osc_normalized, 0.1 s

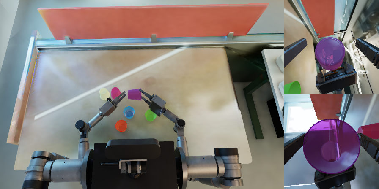R 452 -37 235, 66 75 -6, -8 -1 -100, 79. L 449 70 240, 66 -74 13, -20 -1 98, 80. Camera -23 -19 1367, 38 -2 -92, -3 -100 1

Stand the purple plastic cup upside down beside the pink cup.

[0.000, 0.000, 0.000, 0.000, 0.000, 0.000, -0.48, -0.009, -0.047, -0.016, 0.004, -0.009, -0.011, -0.74]
